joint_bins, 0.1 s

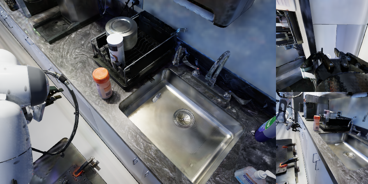R joints 41 46 34 -118 -105 106 65, 331 504 -61, 85 -1 -53, -53 12 -84, 49. Camera 227 -191 798, 40 36 -84, 68 -74 1

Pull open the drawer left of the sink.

133 134 125 134 122 126 127 152
